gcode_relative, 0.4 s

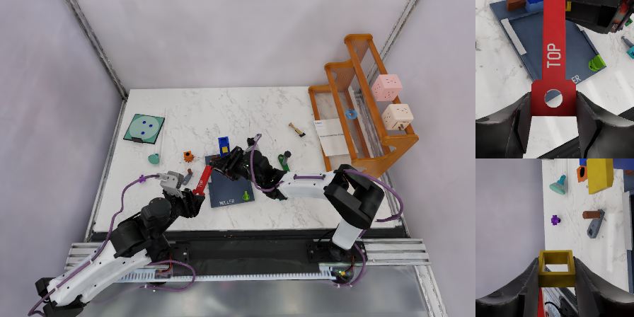R 274 108 144, 61 72 -31, -1 -39 -92, 31. L 157 171 152, 81 -47 -35, -38 -87 31, 41. Camera -167 28 953, 50 0 -87, -1 -100 -1

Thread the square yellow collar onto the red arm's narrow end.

T1 G91 G1 X0.2 Y0.6 Z0.4 A0.0 B-0.5 C-0.1 S0.0
T2 G91 G1 X-0.8 Y-0.5 Z-1.9 A0.2 B0.4 C-0.7 S0.0
